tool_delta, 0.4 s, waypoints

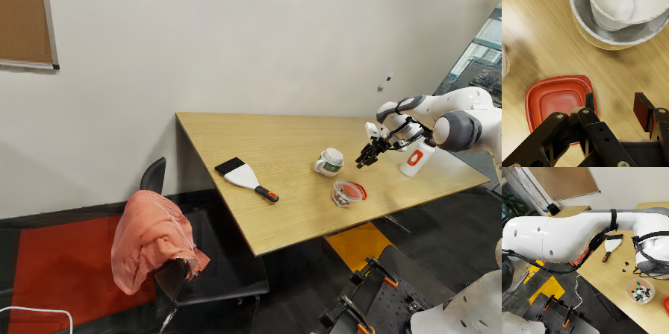R 710 553 1023, -25 97 8, 21 -2 98, 44. Camera 671, 17 57 81, 96 -28 0

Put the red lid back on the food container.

R458479545505470484501
